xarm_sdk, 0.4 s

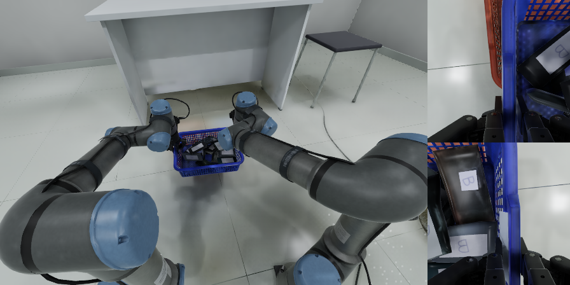R 570 -144 215, 17 1 -99, 8 -100 0, 17. L 545 182 214, 17 1 -99, 7 -100 0, 17. Camera -80 -12 894, 70 0 -71, -4 -100 -3
right.set_servo_cartesian([569.7, -144.2, 215.3, 179.9, -9.8, 4.4])
right.set_gripper_position(165)
left.set_servo_cartesian([544.9, 182.1, 214.1, 179.8, -9.7, 4.2])
left.set_gripper_position(167)

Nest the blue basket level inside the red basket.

right.set_servo_cartesian([681.1, -114.4, 211.8, 179.9, -9.8, 7.9])
right.set_gripper_position(0)
left.set_servo_cartesian([637.2, 209.2, 210.6, 179.8, -9.7, 7.7])
left.set_gripper_position(0)
